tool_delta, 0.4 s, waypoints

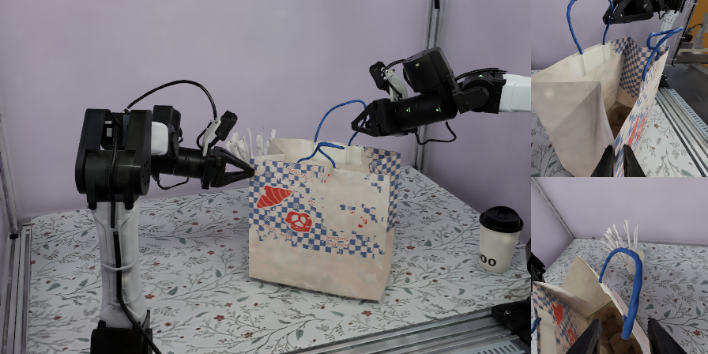R 197 392 1170, -67 42 62, 73 22 64, 39. L -35 469 1116, 97 21 14, 15 -5 -99, 8. Camera 721, 0 40 92, 100 0 0

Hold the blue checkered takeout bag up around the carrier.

R504510435498497502505 L496501501500500497492
